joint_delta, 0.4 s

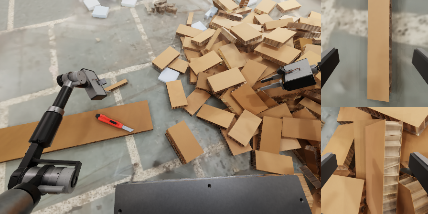R joints 141 -52 -128 -53 91 83 -51, 578 -378 231, 10 63 -77, 78 -53 -33, 61. L joints -117 -85 98 -51 -24 52 69, 699 419 66, 43 -24 -87, -84 -45 -29, 62. Camera 230 137 822, 40 -4 -92, -5 -100 2

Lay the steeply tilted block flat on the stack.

R496481491537497485475499 L500500500500500500500499
